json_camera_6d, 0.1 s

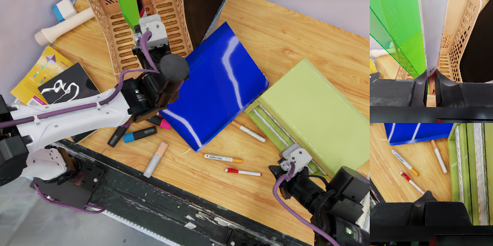R 238 123 647, -43 -49 76, 81 -58 9, 0. L -88 -223 598, -26 -93 25, 97 -26 2, 11. Camera 749, 0 -16 -99
{"right": {"position": [0.238, 0.123, 0.647], "rotation": [-0.391, -0.655, -0.647, 0.813, -0.575, 0.092], "gripper": 0.000}, "left": {"position": [-0.088, -0.223, 0.598], "rotation": [-0.050, -0.250, -0.967, 0.966, -0.260, 0.017], "gripper": 0.011}}

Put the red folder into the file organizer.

{"right": {"position": [0.238, 0.123, 0.646], "rotation": [-0.391, -0.655, -0.647, 0.813, -0.576, 0.091], "gripper": 0.000}, "left": {"position": [-0.086, -0.226, 0.602], "rotation": [-0.074, -0.262, -0.962, 0.969, -0.247, -0.008], "gripper": 0.030}}
